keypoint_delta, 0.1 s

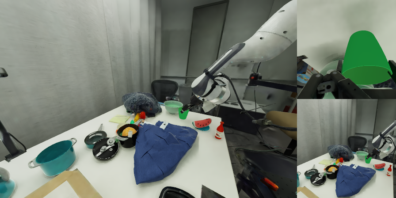R 272 331 661, -37 83 43, -77 -1 -64, 75. Camera 410, 0 33 94, 100 1 0

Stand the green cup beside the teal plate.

R497506496467498476529500524
